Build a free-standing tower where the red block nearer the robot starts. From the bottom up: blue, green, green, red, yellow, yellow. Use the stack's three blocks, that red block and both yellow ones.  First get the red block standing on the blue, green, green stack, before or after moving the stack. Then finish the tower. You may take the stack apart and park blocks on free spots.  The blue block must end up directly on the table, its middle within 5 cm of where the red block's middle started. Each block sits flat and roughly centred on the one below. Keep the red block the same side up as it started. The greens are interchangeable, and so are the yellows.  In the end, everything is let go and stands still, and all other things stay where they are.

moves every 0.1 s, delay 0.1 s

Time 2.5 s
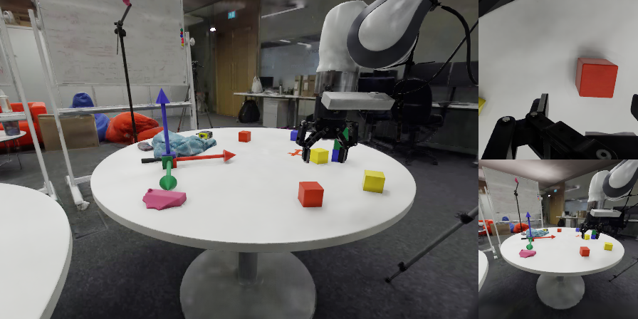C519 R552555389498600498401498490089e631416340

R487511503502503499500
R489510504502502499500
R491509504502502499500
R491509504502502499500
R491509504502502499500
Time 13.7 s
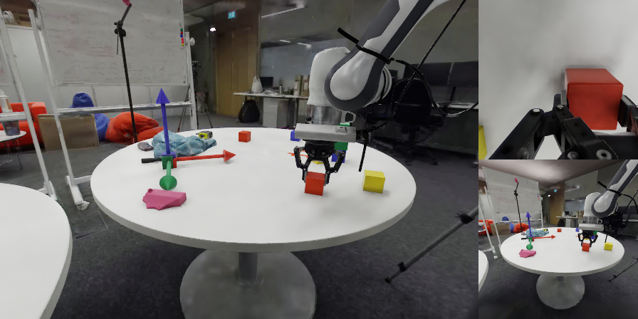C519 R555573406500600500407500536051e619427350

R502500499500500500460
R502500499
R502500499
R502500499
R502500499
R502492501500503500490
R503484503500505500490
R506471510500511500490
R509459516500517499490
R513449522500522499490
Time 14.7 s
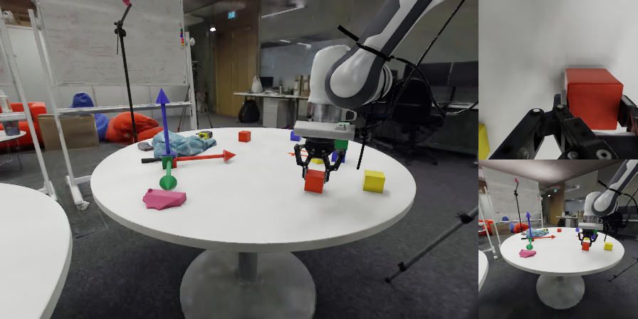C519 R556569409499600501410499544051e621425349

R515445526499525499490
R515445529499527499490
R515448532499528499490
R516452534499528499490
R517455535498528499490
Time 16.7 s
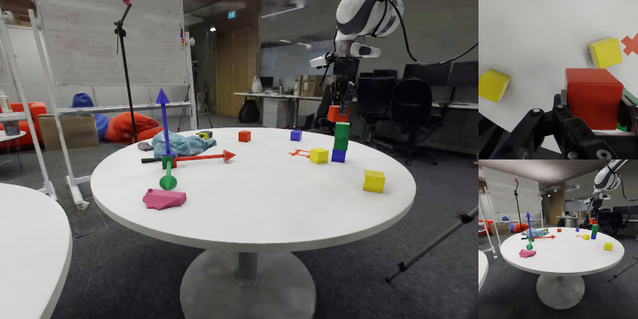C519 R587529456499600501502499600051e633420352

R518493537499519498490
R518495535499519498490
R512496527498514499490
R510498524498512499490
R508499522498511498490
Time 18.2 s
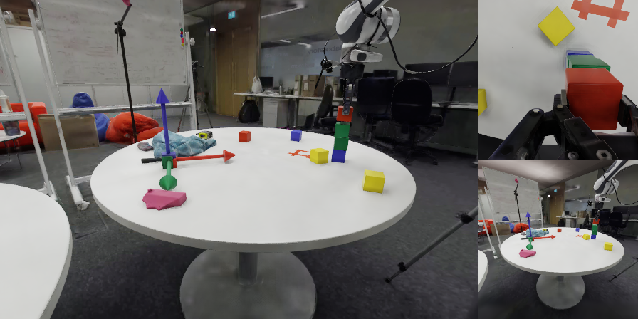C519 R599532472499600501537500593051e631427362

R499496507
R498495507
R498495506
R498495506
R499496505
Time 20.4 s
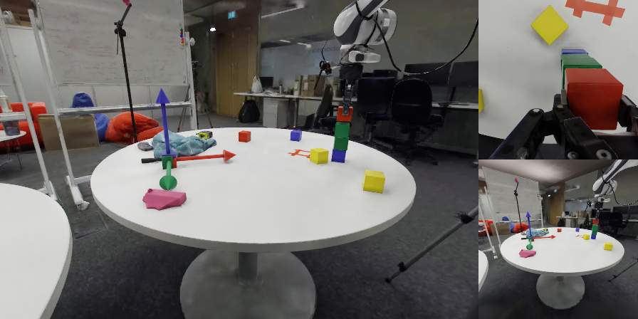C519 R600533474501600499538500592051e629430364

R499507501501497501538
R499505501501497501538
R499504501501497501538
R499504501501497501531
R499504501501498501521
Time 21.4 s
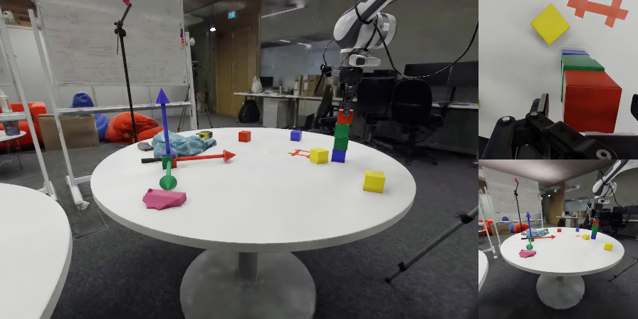C519 R600535475500600500535500594089e629430365

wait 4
R505497497501501501500
R511495495501501503500
R518495491503501508500
R524493486505500514500
R529500482507500519500
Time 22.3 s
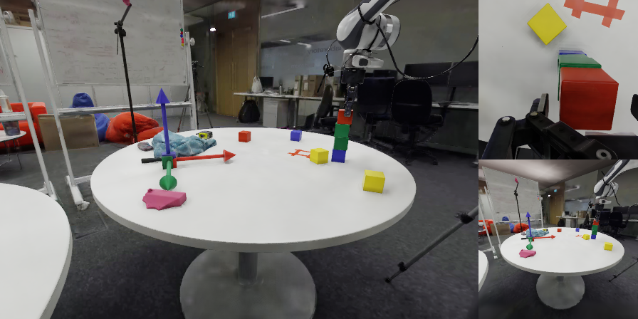C519 R603536476494600503536499593089e632428364

R530506477508500523500
R525515476508500524500
R520522477509500524500
R513527480509500523500
R508529484509500522500
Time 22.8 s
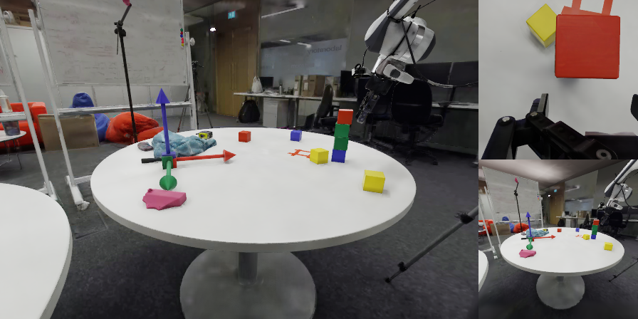C519 R613543471464592514537500593089e642423362

R504530489509500522500
R501530494510500522500
R499531499510500521500
R496531502509500520500
R493525503506499516500
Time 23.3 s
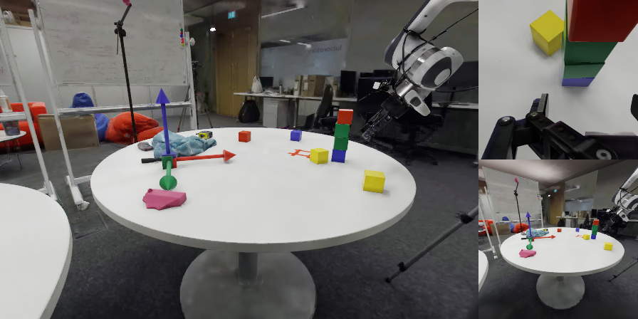C519 R615555468440576526539499592089e648425367

R491520504505498514500
R490515506504498513500
R489511508504498512500
R490510509504499511500
R491509510504499509500
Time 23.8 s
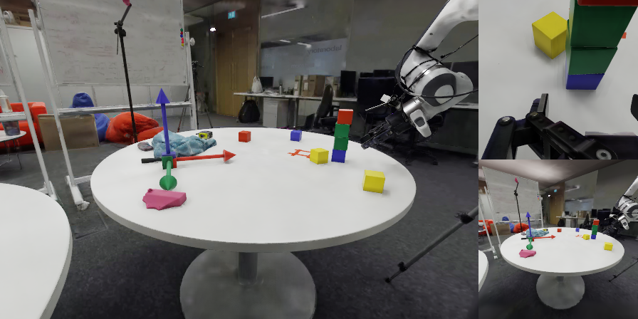C519 R613562467430565530539500592089e651429373

R491508510503499509500
R490508510503499508500
R490508510503499508500
R491506509502499507500
R493503508501498505500
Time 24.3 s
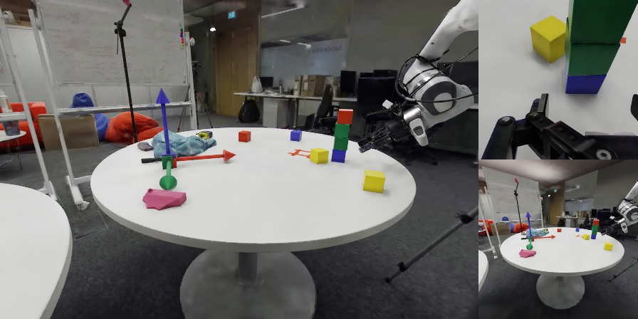C519 R612565468426559532540499592089e652432376

R494501507501498504500
R494499507501499503500
R494499506
R495499506
R496500505
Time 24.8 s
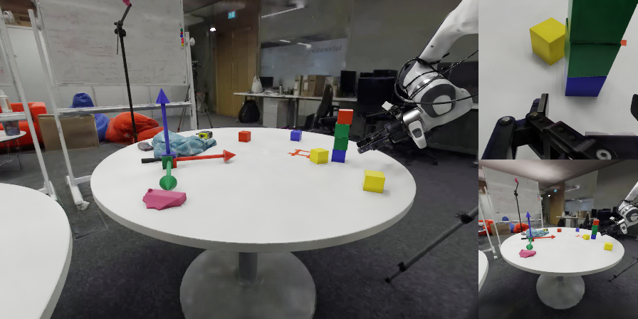C519 R611565469424557532539499592089e652434378

R498501504
R499501502
hold
hold
hold
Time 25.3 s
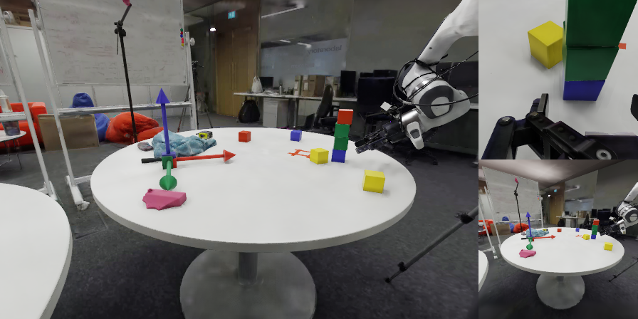C519 R610565470424556532539500592089e652435379

hold
R492505503
R484511506
R476518510
R472524512
R472526513
R473527513
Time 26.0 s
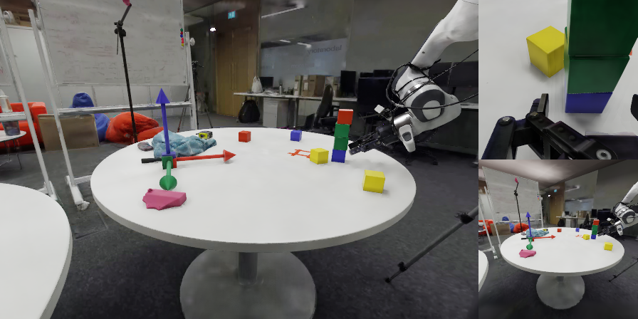C519 R603569473422554532538501592089e650439381

R482520510500500497500
R490514508500501497500
R498508506500501497500
R501504504500501497500
R501503502500501497460
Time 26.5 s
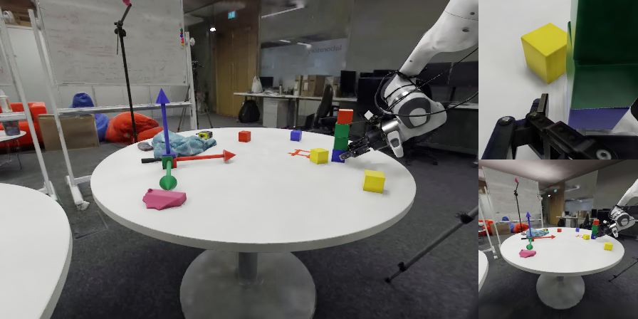C519 R598573475422554531538501592089e647444384

R501503502500501497460
R500503500500501497460
R499502500500500498460
R499501499500500499460
R500500500500500499460
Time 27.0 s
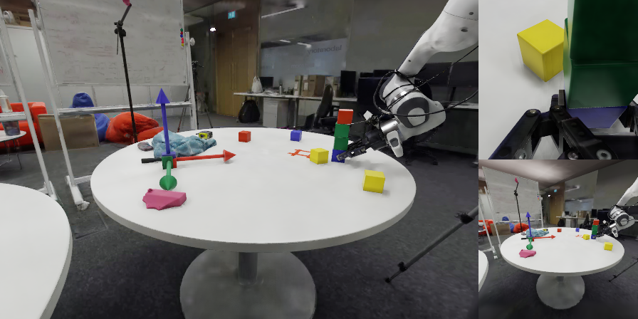C519 R598574475423556532539500592051e647444384

R501500500500500500460
R501500500500500500460
R501500500500500500460
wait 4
R502495499
R503490497
R506482491
R509474484
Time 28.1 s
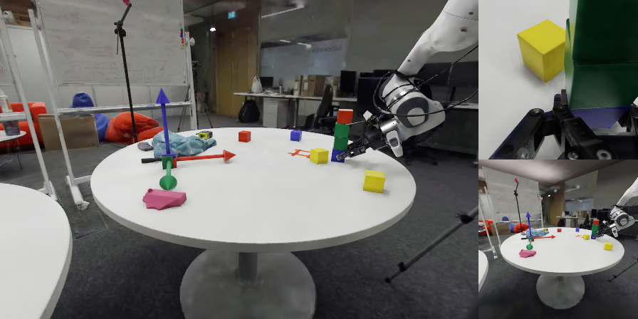C519 R599574476424556532539500592050e647442383

R505468472499497500490
R501463461499495500490
R492464451500491501490
R486467444500489501490
R486473453500490501490
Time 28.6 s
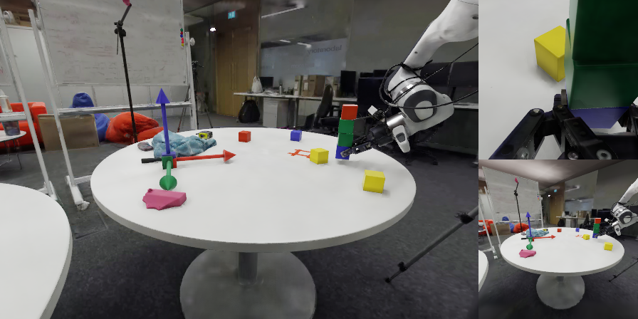C519 R599568467424557530536500593050e647437379

R482477452500489502490
R478479451500488502490
R482481459500490502490
R479481457500489502490
R477481455501488502490
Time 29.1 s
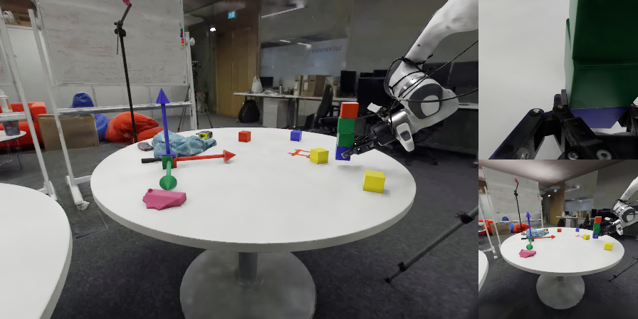C519 R593565455422558523528500596050e646431374

R481482462501490502490
R478482458501489502490
R476483456500488502490
R481484463500490503490
R478484460500489503490
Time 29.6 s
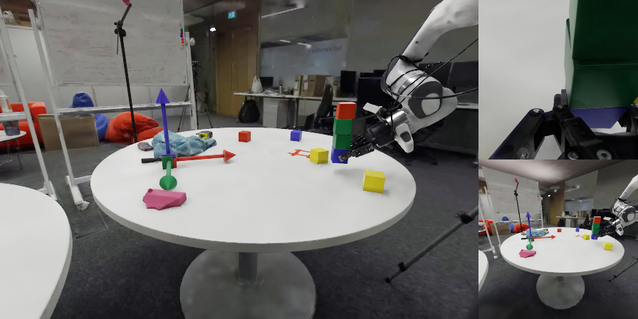C519 R584565444420558515519501598050e644429371

R476484457501488503490
R481485464501490502490
R478485460501489502490
R476485458501488502490
R481485465501490502490
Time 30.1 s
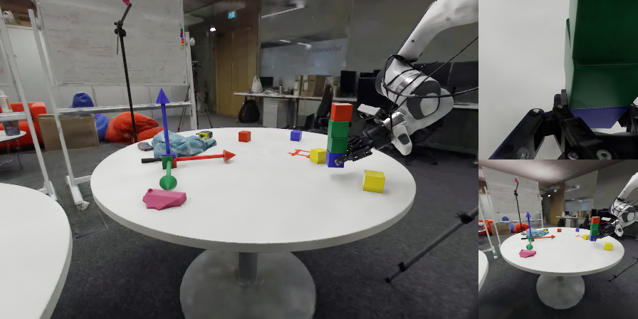C519 R576565434419558508510501599050e642427368

R479486461500490502490
R477487459500489502490
R483488465501490502490
R480488462501489502490
R478489460501489502490
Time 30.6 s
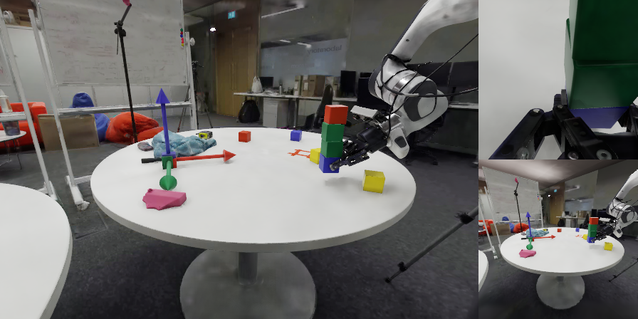C519 R568565423418557500501501600050e639427366

R483488466501491502490
R480489463501490501490
R479490461501490501490
R477491459501489501490
R477492458501489501490
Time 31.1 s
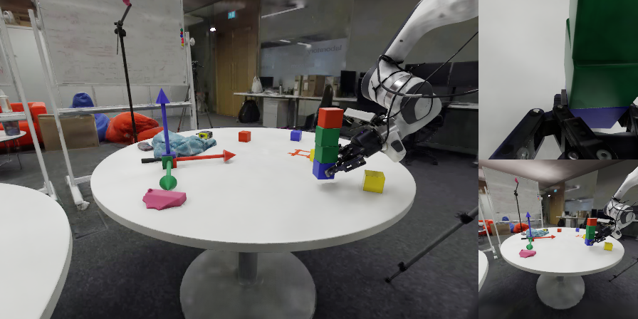C519 R560566412418557492491501600050e636427365

R478493460501490501490
R480494462501490501490
R480496463501490501490
R482498466501491501490
R486498473501493501490
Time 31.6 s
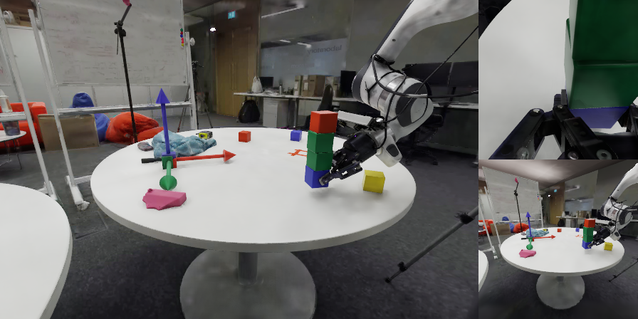C519 R551567399419557483480501598050e633427363

R489500477501494501490
R491500480501494501490
R491500482501495501490
R491500484501495501490
R492499486501496502490
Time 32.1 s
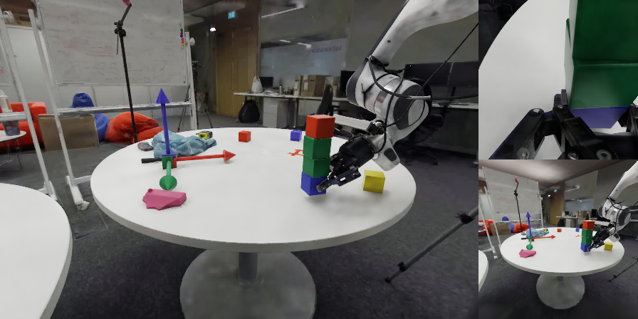C519 R548569393421557479475501597050e631428362

R493499488500497502490
R493500490500497502490
R493501491500497502490
R492501491501497502490
R492499494501497502490
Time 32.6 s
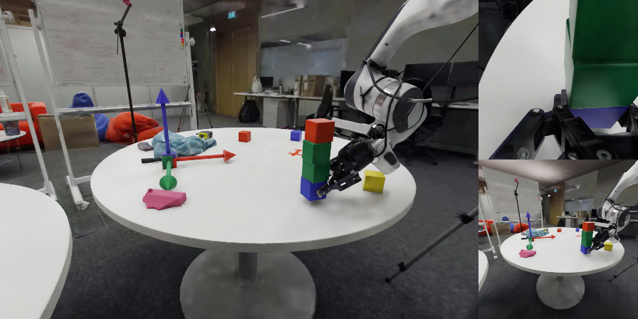C519 R548571390421557477473502596050e629428363

R492497496501498502490
R493495498
R493495498
R494495498
R494495498
R495495499
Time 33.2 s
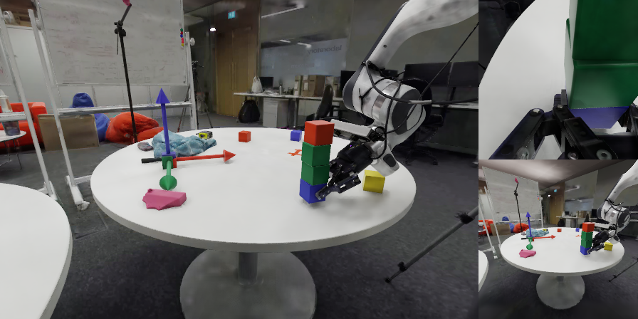C519 R546571389422557476471501596050e629429363

R497496499
R498497500
R500498500
R501498501
R501498501
R501498501
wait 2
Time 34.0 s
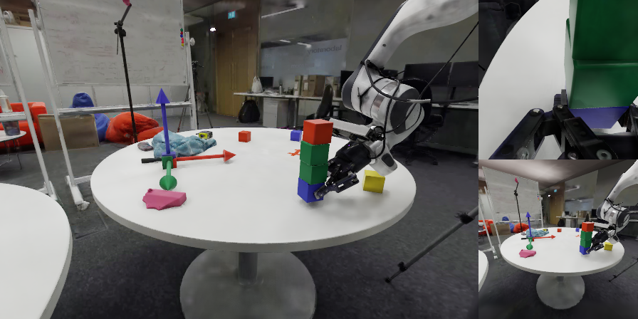C519 R546570389421557476471500596050e629429363

hold
R500498499
R500498499
R500499499
R500503499
R500507499
R500510499
R500514499
R500514499
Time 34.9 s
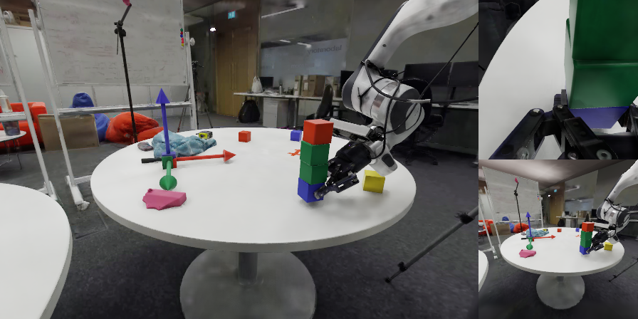C519 R546571389421556476471500596050e629429363

R500512500
R499509501
R498507502
R498506502499500501539
R498505502499500500539
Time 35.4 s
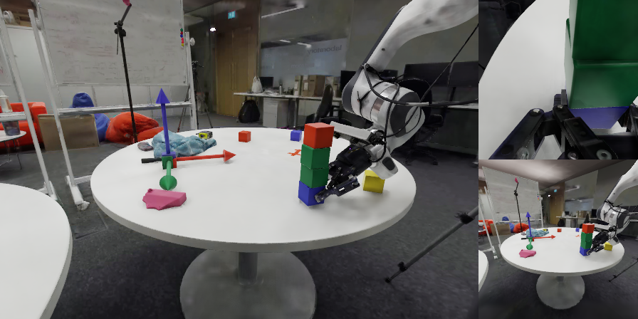C519 R546573388421556476471500596050e628430364

R499505502500500500539
R501504501500500499531
R502504500500500499521
R503504499500500499512
R502503499
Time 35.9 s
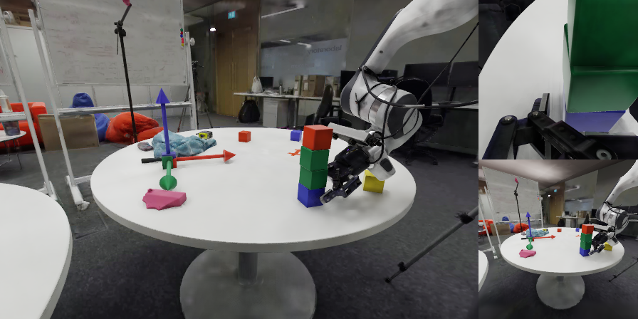C519 R545573389421556475471500596089e628431365

R502502500
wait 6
R507495501502498498500
R515490503503496496500
R524483506507491492500
R532477507510487488500
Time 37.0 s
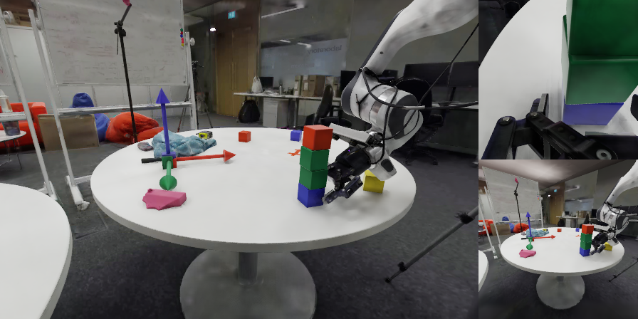C519 R548574391422558475468498595089e629430364

R537472506512485484500
R540469504513485483500
R542470504513484482500
R544473504513484482500
R546477506513485482500
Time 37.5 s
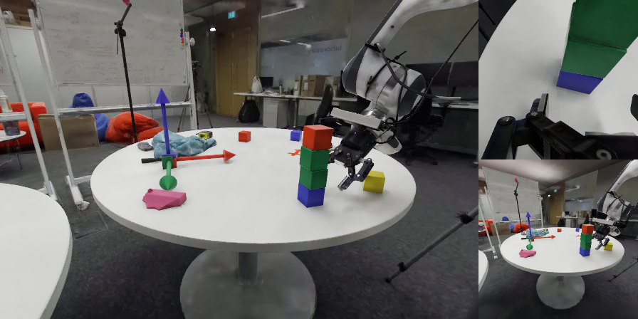C519 R559566396440575472448490585089e633423356

R546481507514485482500
R547483508514485482500
R546484508514485482500
R544485508513486483500
R543485507513487484500
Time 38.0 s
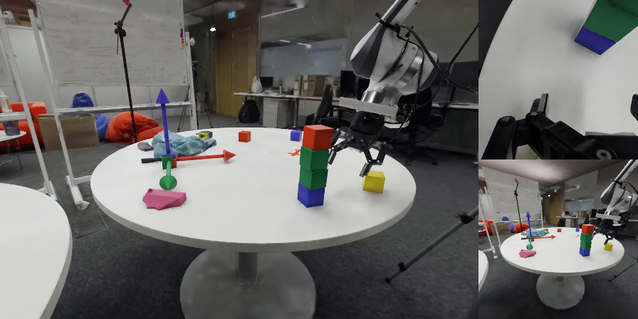C519 R574562401462590476429489570089e637417349

R542486507513487485500
R542487507513487485500
R541488508514487485500
R539489507513488486500
R529491503510492490500
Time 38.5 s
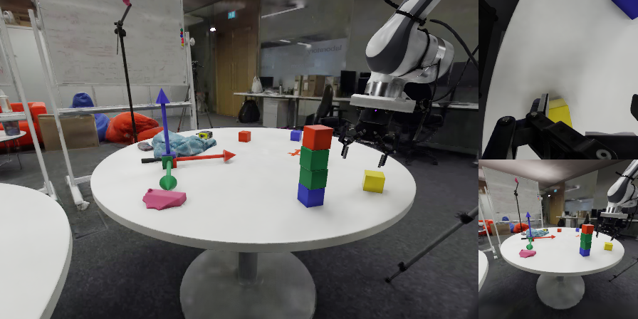C519 R588559407483598486416493554089e641414344

R525494502509493491500
R523496502508494492500
R522497502508494492500
R520497502507495494500
R515497500506496495500
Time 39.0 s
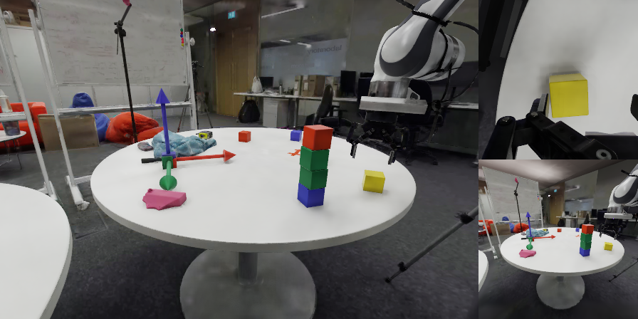C519 R595559409493600493411497545089e643413342

R512498499505497496500
R510500498505497496500
R509502498505497496500
R509504499505497496500
R508504499504498496500
